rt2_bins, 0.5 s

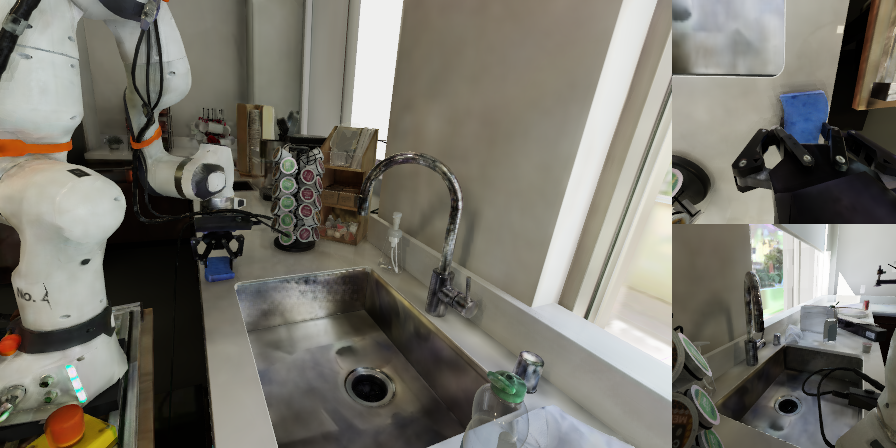R 276 280 9, -1 -2 -100, -100 8 1, 63. Camera 155 -610 452, 46 83 -32, 89 -46 7

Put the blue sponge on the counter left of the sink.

0 128 128 128 128 128 128 187
